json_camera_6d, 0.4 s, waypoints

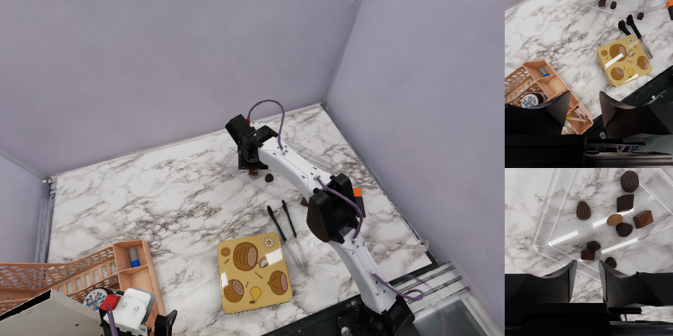R 3 -7 835, 1 6 100, 100 -1 -1, 45. L -191 285 470, 20 -38 90, 97 21 -13, 64. Camera 756, -1 -52 -85
{"right": {"position": [0.003, -0.007, 0.835], "rotation": [-0.005, -0.998, 0.057, 1.000, -0.005, -0.009], "gripper": 0.045}, "left": {"position": [-0.191, 0.285, 0.470], "rotation": [0.137, -0.901, -0.411, 0.970, 0.206, -0.128], "gripper": 0.064}}

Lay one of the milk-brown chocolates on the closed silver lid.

{"right": {"position": [0.003, 0.004, 0.856], "rotation": [-0.004, -0.998, 0.067, 1.000, -0.005, -0.007], "gripper": 0.044}, "left": {"position": [-0.191, 0.285, 0.469], "rotation": [0.137, -0.901, -0.412, 0.970, 0.206, -0.128], "gripper": 0.065}}
